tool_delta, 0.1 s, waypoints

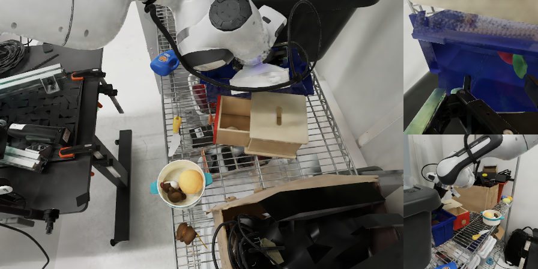R 180 588 513, 39 84 37, -92 39 10, 68. Camera 713, -1 89 45, 100 1 0

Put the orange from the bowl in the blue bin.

R491497431498500500499
